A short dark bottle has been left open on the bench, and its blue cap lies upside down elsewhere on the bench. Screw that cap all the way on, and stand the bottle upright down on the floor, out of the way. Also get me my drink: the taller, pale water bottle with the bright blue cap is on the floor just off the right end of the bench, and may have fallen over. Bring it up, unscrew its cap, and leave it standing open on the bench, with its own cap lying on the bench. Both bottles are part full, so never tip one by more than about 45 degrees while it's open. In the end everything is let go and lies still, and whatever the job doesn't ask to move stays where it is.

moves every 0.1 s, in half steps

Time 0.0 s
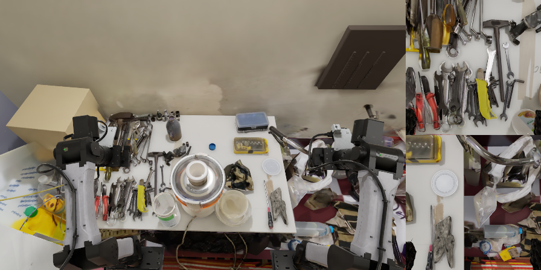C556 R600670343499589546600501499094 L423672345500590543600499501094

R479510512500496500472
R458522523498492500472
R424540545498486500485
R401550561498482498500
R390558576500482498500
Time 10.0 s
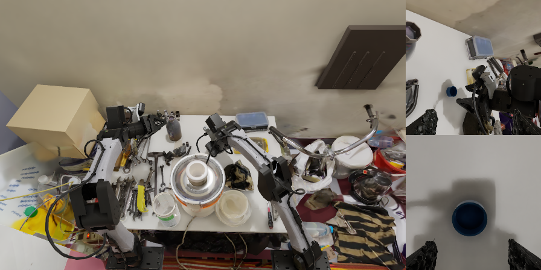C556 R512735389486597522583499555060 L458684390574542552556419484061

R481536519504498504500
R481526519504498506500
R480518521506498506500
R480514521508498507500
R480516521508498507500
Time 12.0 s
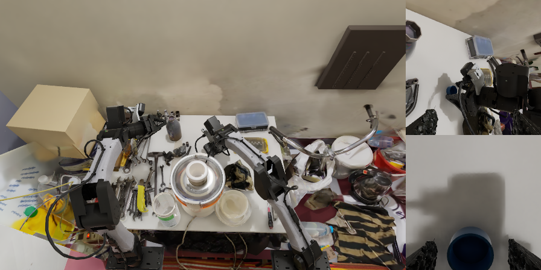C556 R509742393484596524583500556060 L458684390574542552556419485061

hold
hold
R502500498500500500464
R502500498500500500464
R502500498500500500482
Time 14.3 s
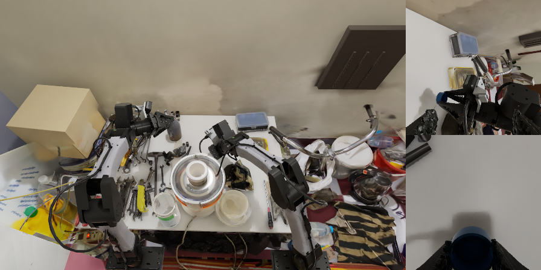C556 R509730389464584539576502565033 L467682393581534548544411489061

R462322585591494577490 L569514539485508459500
R464326584590496579490 L571516537483508457500
R464316580592496579490 L572518535481508456500
R466298576594498583490 L566520533483506457500
R471280570596498585490 L562518531485506459500
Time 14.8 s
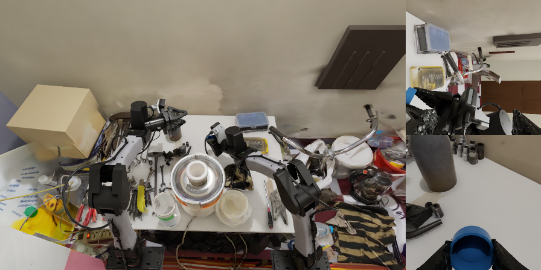C556 R504716398438543566573502568033 L482683400589517541520402497061

R477280562596498585490 L552516528487506463500
R484302553592498583490 L544512523488504469500
R495352538575498570490 L533510518492502475500
R502376528562498559490 L523506516496502480500
R509380519547498544490 L511508513499500486500
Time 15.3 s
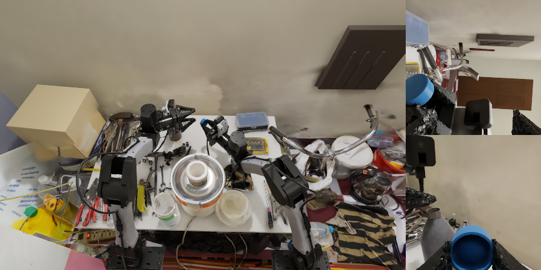C556 R498698406431491572572501569033 L490684403593505538504400504061

R513386511538498533490 L503512510501498492500
R518408507526500524490 L501510508
R517434509519500517490 L499514508
R517448511513502515490 L499516508
R515454513511502513490 L499518508
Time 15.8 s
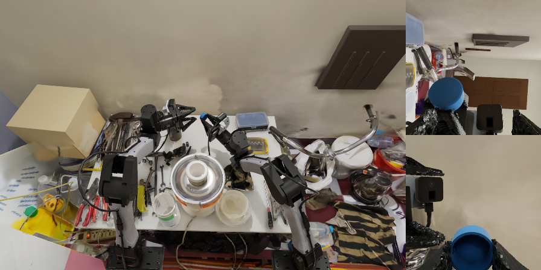C556 R499688406432477569572500570033 L490683403593502538501400504061

R513464511509502511490 L500518506
R508482507504500506490 L500518506
R502500504 L500512502
R498508502 L500510502
R498508502 L500508500
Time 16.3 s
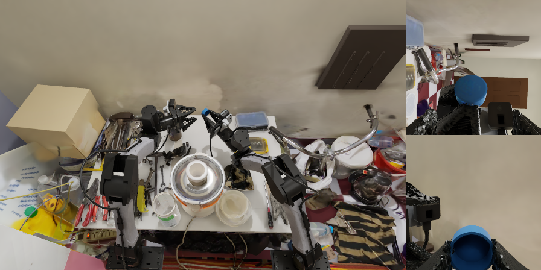C556 R500684407433472569572500570033 L491684404593502538501400502061

R498504502 L500508500
R498502500 L498508500
L498506500
L498504500
L500502502
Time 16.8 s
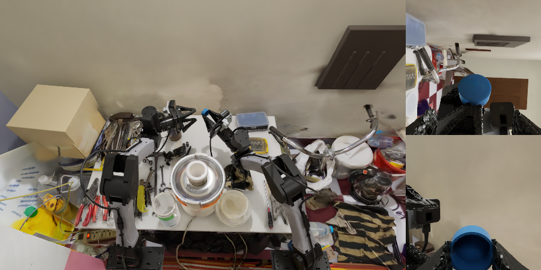C556 R500684407433472569572500570033 L491685404593502538501400503061

L500500502
hold
hold
hold
hold
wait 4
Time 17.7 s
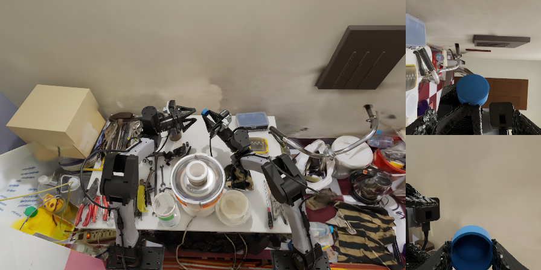C556 R500685407433473569572501570033 L491685404592502538501400503061

hold
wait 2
L516504505
L531506510
L531504510
L531494512
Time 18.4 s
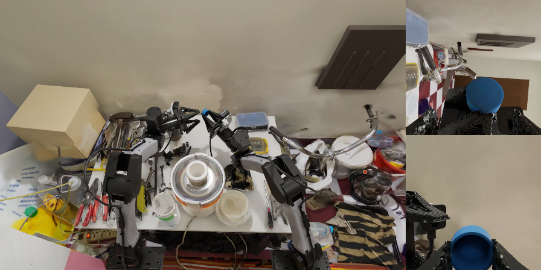C556 R500685407433473569572501570033 L495688404593503537501400506061

L523484516
L519480517
L517484513
L515490511
L515490511
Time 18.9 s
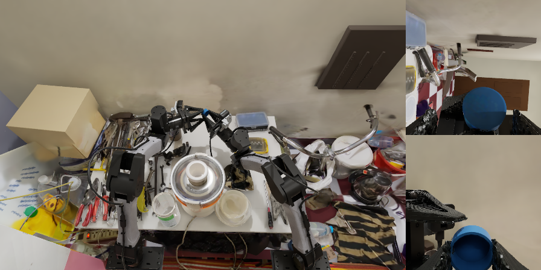C556 R500685407433473569572501570033 L499688406593503537501400505061

L515488513
L517486513
L513486511
L508486507
L504488506
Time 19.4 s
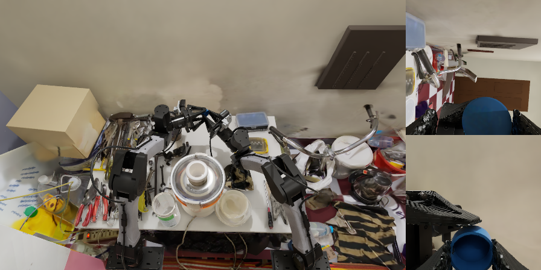C556 R500685407433473569572501570033 L501688407593503538502400505061

L502486506
L502486504
L502486504
L500488502
L500492502
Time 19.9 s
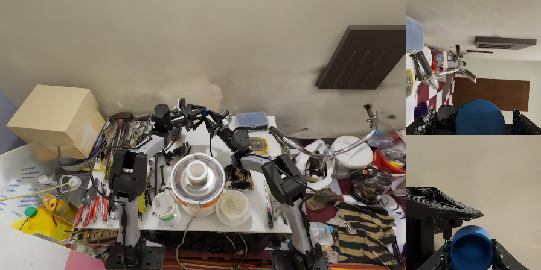C556 R500685407433473569572501570033 L501687408592503538501400504061

L500496500
hold
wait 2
L500498500500500500465
L500498500500500500465
L500498500500500500482
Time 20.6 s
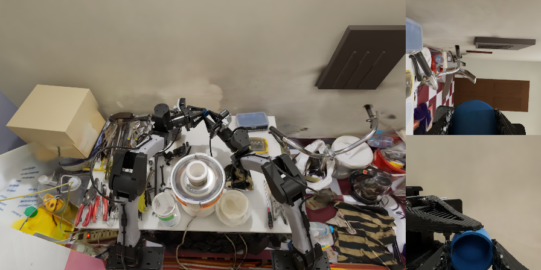C556 R500685407433473569572501570033 L501686408592503538501400504033

L500500498500502500493
L500500498500502500493
L500500500500502500493
R502496500502500500522
R502496500502500500522
R500496498502500500515
